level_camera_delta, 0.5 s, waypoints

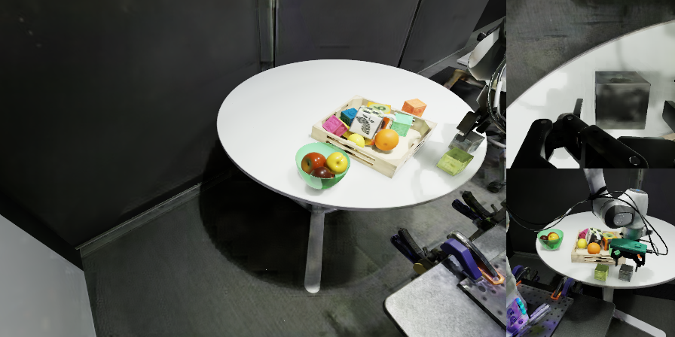R 632 523 602, -1 100 -1, -92 -1 -40, 87. Camera 574, -6 71 70, 100 8 0

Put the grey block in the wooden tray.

R501516498501500500500
